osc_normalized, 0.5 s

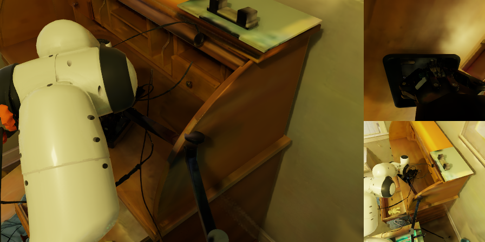R 617 -307 198, -3 6 -100, -52 85 7, 25. Camera -191 6 1026, 58 -45 -68, -61 -79 -1

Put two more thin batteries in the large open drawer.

[0.009, -0.002, 0.173, -0.004, 0.013, 0.000, 1.00]
